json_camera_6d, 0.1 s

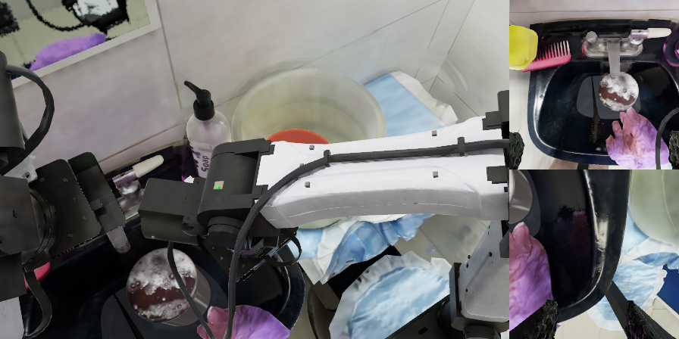R 4 101 656, 10 26 96, 77 -63 9, 46. L -196 51 436, -25 11 96, 86 -44 27, 94. Camera 825, 0 -50 -87
{"right": {"position": [0.004, 0.101, 0.656], "rotation": [-0.633, -0.729, 0.262, 0.768, -0.633, 0.094], "gripper": 0.046}, "left": {"position": [-0.196, 0.051, 0.436], "rotation": [-0.448, -0.894, -0.016, 0.859, -0.436, 0.270], "gripper": 0.094}}

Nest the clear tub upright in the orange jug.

{"right": {"position": [-0.052, 0.119, 0.694], "rotation": [-0.355, -0.925, 0.132, 0.934, -0.357, 0.012], "gripper": 0.046}, "left": {"position": [-0.196, 0.051, 0.436], "rotation": [-0.448, -0.894, -0.016, 0.859, -0.436, 0.270], "gripper": 0.094}}
